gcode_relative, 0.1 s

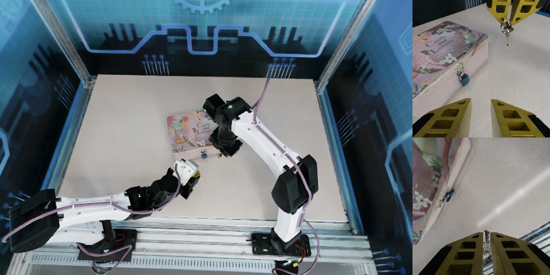R 277 -93 174, 1 5 -100, -68 -73 -4, 6. L 214 6 141, 72 -56 -42, -63 -78 -4, 19. Camera -121 -44 965, 50 1 -87, 3 -100 0

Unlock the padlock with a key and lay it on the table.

T1 G91 G1 X0.8 Y4.3 Z0.6 A0.1 B0.2 C1.2 S0.0
T2 G91 G1 X-1.2 Y-6.0 Z0.9 A-0.9 B-1.3 C0.0 S18.5
